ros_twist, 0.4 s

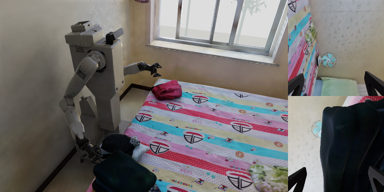R 293 -652 205, 92 -37 -14, -13 5 -99, 89. L 415 321 404, 97 -26 1, -1 0 100, 84. Camera 889 -1452 1375, -28 78 -56, 94 34 0

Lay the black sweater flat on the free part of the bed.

right_twist: {linear: {x: 0.038, y: -0.014, z: -0.002}, angular: {x: -0.02, y: 0.00, z: -0.01}}
right_gripper: {position: 0.047}
left_twist: {linear: {x: 0.000, y: 0.000, z: 0.000}, angular: {x: 0.00, y: 0.00, z: 0.00}}
left_gripper: {position: 0.084}
